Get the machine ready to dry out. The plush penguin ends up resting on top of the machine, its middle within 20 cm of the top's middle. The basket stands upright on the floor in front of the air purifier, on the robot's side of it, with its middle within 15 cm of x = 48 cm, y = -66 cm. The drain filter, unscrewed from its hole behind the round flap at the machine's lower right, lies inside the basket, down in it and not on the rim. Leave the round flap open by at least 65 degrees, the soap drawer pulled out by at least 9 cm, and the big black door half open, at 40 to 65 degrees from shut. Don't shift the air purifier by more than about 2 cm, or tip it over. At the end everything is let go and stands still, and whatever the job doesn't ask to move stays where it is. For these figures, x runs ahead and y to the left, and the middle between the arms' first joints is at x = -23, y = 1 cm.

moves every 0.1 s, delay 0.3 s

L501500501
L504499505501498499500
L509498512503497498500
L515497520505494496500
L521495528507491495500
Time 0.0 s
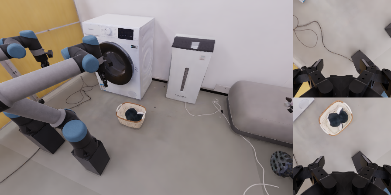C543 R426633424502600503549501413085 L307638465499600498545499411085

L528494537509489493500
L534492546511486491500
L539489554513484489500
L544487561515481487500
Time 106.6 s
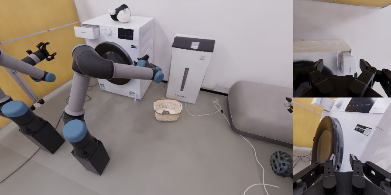C543 R476633513441512580572464559036 L296607525542486590494401487085

R506518482494496480500
R506513487495498485500
R505508491497499491500
R504505495498500494500
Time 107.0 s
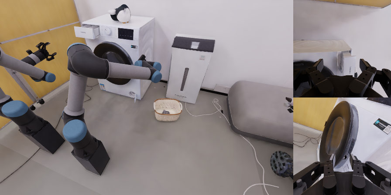C543 R475639507440533573556452567036 L296607525542486590494401487085

R504503497499500497500
R503502498
R503501498
R503501498
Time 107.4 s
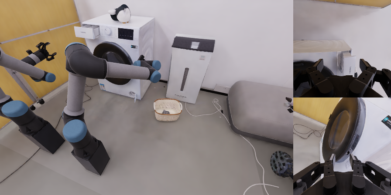C543 R475642504443540571550449569036 L296607525542486590494401487085

R502500499
hold
hold
R499499502
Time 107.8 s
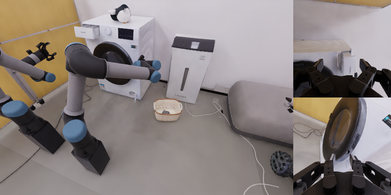C543 R476642504443541571550448570036 L296607525542486590494401487085

R496498506498500501500
R492495512496501501500
R486493520494502501500
R481490528491503501500
R476487535490504501500
R471483541489506502500
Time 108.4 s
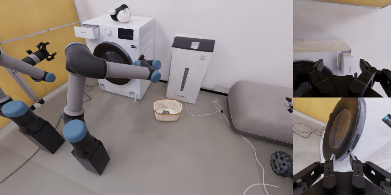C543 R476642505444542571550450570036 L296607525542486590494401487085

R468480545488507502500
R465478547489508503500
R464477548489509503500
R463476546491510503500
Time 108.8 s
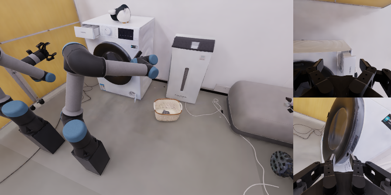C543 R471638512446547569553456572036 L296607525542486590494401487085

R464476543492510503500
R467478539494510503500
R472481532495508503500
R478486525497506502500
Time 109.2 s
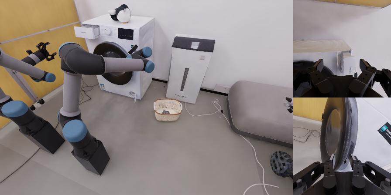C543 R463633523450552569559463572036 L296607525542486590494401487085

R485492517498504502500
R490496511
R494499507
R496501504
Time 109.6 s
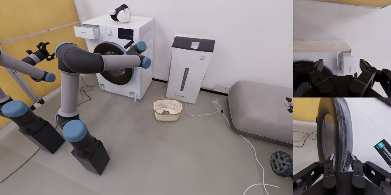C543 R456627530454554570565468568036 L296607525542486590494401487085

R497502503
R498502502
R498502502
hold
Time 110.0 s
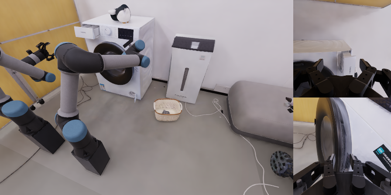C543 R455626532454555570567468568036 L296607525542486590494401487085

hold
hold
hold
hold
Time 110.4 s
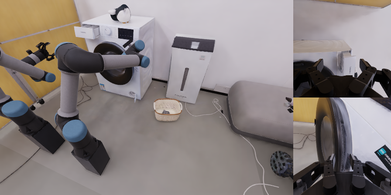C543 R454627533454555570567469568036 L296607525542486590494401487085

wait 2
R500502504
R499504510
R498506513
R496508516
R494510517
R494509514
R492509511
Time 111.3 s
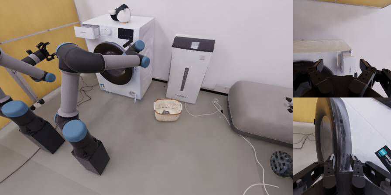C543 R454628534454554570567469568036 L296607525542486590494401487085

R490510509
R489511507
R488511506
R489510502
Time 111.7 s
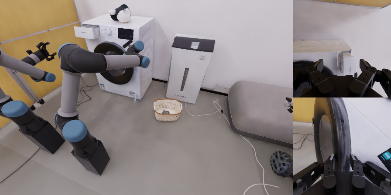C543 R453630538454554570567469568036 L296607525542486590494401487085

R491508498500501500500
R492506493499502500500
R492504488499504500500
R491501484500505500500
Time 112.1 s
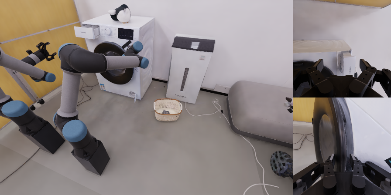C543 R450632539454554570566468568036 L296607525542486590494401487085

R489500481500506500500
R488499479500506500500
R488499477500507500500
R488499477500507500500
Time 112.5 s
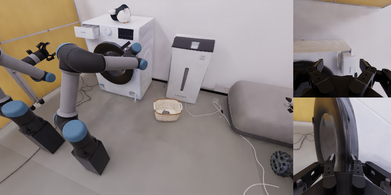C543 R449633537456555571568469566036 L296607525542486590494401487085

R489499476500507500500
R490499478500507500500
R490499478500507500500
R489499479500507500500
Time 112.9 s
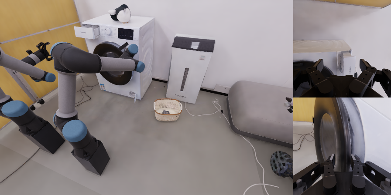C543 R446633532460555574572469562036 L296607525542486590494401487085

R489499478500507500500
R488499478500507500500
R487498478500507500500
R487498478500507500500
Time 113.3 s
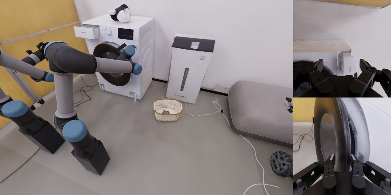C543 R443633527464555576575468558036 L296607525542486590494401487085

R488498480500506500500
R487499480500506500500
R486499480500506500500
R485499480500506500500
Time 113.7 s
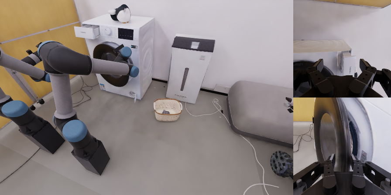C543 R441633522469555578578468554036 L296607525542486590494401487085

R484499479500507500500
R484499479500507501500
R483499479500507501500
R485499481500506501500
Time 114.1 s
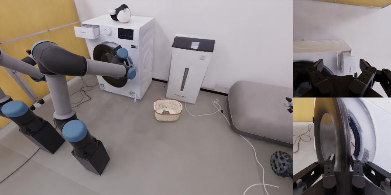C543 R438633518473555579581468550036 L296607525542486590494401487085

R484499481500506500500
R484499482500506500500
R483499481500507500500
R482499481500507500500
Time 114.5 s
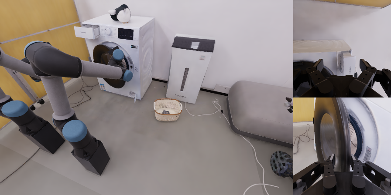C543 R434633513477555580584469545036 L296607525542486590494401487085

R482499481500507500500
R482499481500507500500
R483499482500506500500
R482499483500506500500
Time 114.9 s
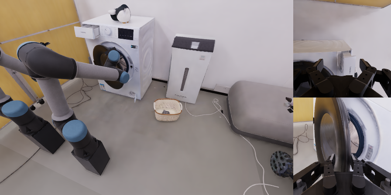C543 R431633509481555581586469541036 L296607525542486590494401487085

R482499483500506500500
R481499483500506500500
R481500482501507500500
R480500482501507500500
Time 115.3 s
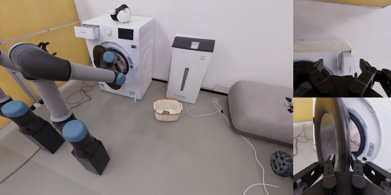C543 R427633505485555582588469537036 L296607525542486590494401487085

R480500482501507500500
R482500484500506500500
R481499484500506500500
R481499484500506500500
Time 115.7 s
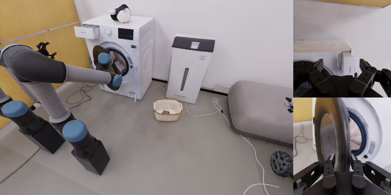C543 R423633501490555583590468531036 L296607525542486590494401487085

R480499484500507500500
R479500484500507500500
R479500484500507500500
R479500484500507501500
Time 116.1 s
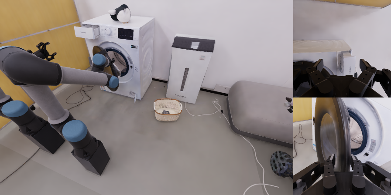C543 R419633497495555584591468526036 L296607525542486590494401487085

R481500485500506501500
R480500486500506501500
R480500486500506500500
R479500486500506500500
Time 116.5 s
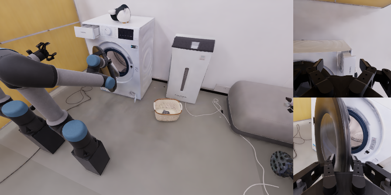C543 R414633494500555584592468521036 L296607525542486590494401487085

R478500486500507500500
R478500486500507500500
R478500485500507500500
R479500486500506500500
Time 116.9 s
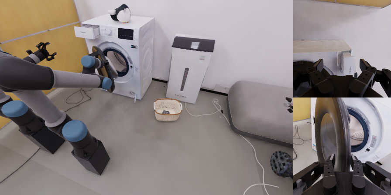C543 R410633491504555583593468516036 L296607525542486590494401487085

R479500487501506500500
R479500487501506500500
R478500488501506500500
R478500488500507500500
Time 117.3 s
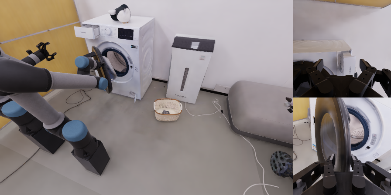C543 R405633488509555583594468511036 L296607525542486590494401487085

R477500488500507501500
R477500487500507501500
R479500488500506501500
R479500489500506500500
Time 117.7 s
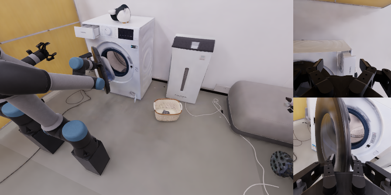C543 R400633486513555583595468507036 L296607525542486590494401487085

R478500489500506500500
R477500490500506500500
R477500490500507500500
R476500490500507500500
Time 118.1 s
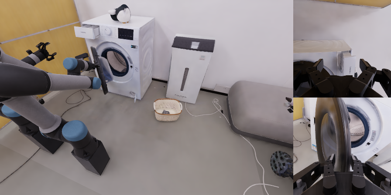C543 R395633483517555582595469501036 L296607525542486590494401487085

R477500490500507500500
R479500491500506500500
R485498492500505500518
R491497492500503500518
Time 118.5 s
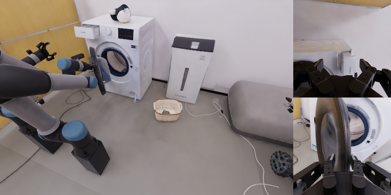C543 R389633481522555581595468496036 L296607525542486590494401487085

R495492491500502500518
R496488488500501500518
R496484486501500501509
R496482485
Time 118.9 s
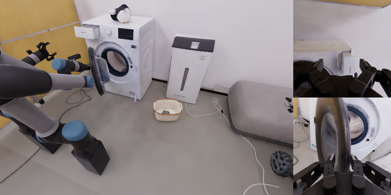C543 R385633479526555580594468492040 L296607525542486590494401487085

R495481484
R495481483
R495481483
R496485486
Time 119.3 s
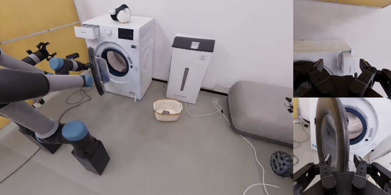C543 R385629476526555580594468491054 L296607525542486590494401487085

R496484486
R495483486
R495482485
R495481484
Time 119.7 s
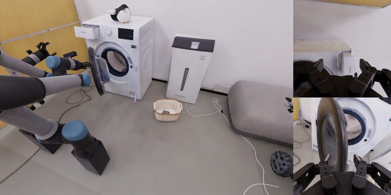C543 R383625472525555580595469491054 L296607525542486590494401487085

R495480484
R495479484
R495480484
R496484488
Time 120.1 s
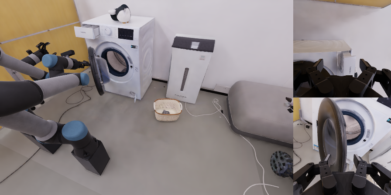C543 R382622469525555580595469491054 L296607525542486590494401487085

R497489492
R498493495
R499495497
R499497498
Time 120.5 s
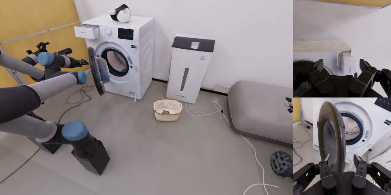C543 R381617466525555580595469492054 L296607525542486590494401487085

R499497499
R500498499
hold
hold
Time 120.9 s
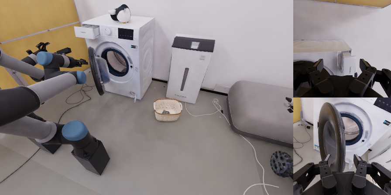C543 R381616465525555580595469491054 L296607525542486590494401487085

hold
hold
hold
hold
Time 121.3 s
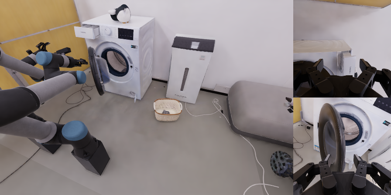C543 R381616465525554580595469491054 L296607525542486590494401487085

hold
hold
hold
hold
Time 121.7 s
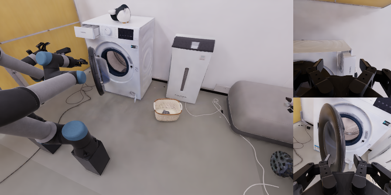C543 R381616465525554580595469491054 L296607525542486590494401487085

hold
hold
hold
hold
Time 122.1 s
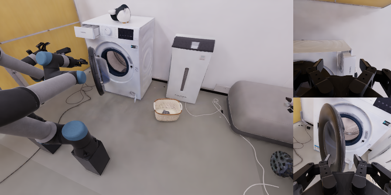C543 R381616465525554580595469491054 L296607525542486590494401487085

hold
hold
hold
hold
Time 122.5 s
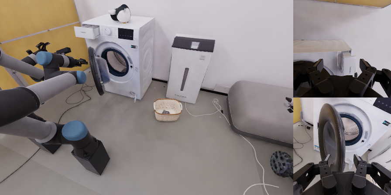C543 R381616465525554580595469491054 L296607525542486590494401487085

done
